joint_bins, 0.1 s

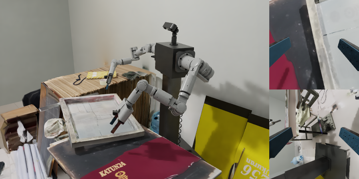R joints -86 21 80 -93 121 58 -4, 457 -407 116, 43 71 -56, 6 -64 -77, 94. L joints -127 -68 121 -96 -27 84 -22, 629 411 132, 55 -14 -82, -20 -98 3, 94. Camera 944 1677 853, -32 -88 -34, -94 34 0

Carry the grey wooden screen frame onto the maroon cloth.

135 137 118 119 114 118 155 255 132 121 127 137 143 111 122 255
